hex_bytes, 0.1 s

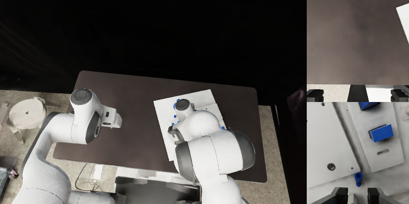R 229 1134 397, 30 95 -5, 13 1 99, 23. L -223 879 315, 0 100 1, 99 0 -10, 78. Camera 1189, 1 90 44, 100 -1 0

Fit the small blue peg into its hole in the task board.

8117FD823800800800B26800800800800800800000
